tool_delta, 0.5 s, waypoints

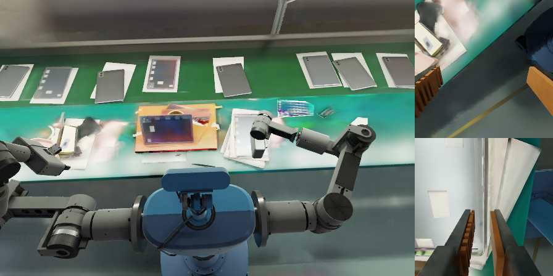R 217 1084 548, 1 100 -1, -1 -1 -100, 12. L -525 806 372, 4 95 31, 79 16 -60, 68. Camera 1159, -1 87 50, 100 1 0

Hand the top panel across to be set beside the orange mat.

R500500534500499498499
